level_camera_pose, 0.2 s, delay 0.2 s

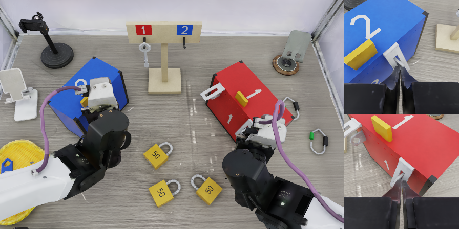R 197 577 261, 23 25 94, 97 1 -24, 0. L -156 581 338, -19 28 94, 98 0 20, 0. Camera 720, 2 88 48, 100 -2 0
R549644315523525594597501476000 L461645334481528594598500520000

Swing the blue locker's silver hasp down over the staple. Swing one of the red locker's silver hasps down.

R552645318523526594597500476000 L457646337479527594598500521000
